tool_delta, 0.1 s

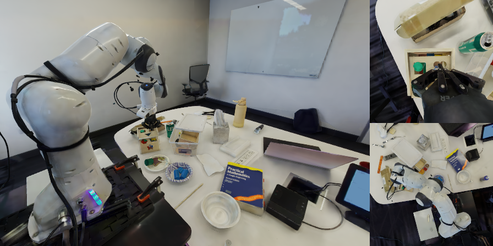R -246 507 923, -9 97 23, 96 2 29, 0. Camera 631, -1 44 90, 100 2 0

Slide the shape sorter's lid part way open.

R484498491499502500500
